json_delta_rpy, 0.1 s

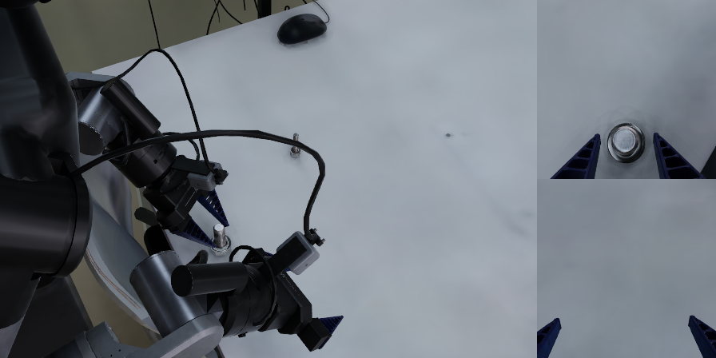R 337 -215 113, 79 13 -60, 15 -99 -1, 103. L 260 -16 50, 43 -54 -72, -78 -62 0, 45. Camera 53 -634 1038, 27 55 -79, 90 -44 0

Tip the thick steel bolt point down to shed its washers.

{"left": {"position": {"x": -0.2, "y": 0.4, "z": -0.2}, "grip": 0.43}}
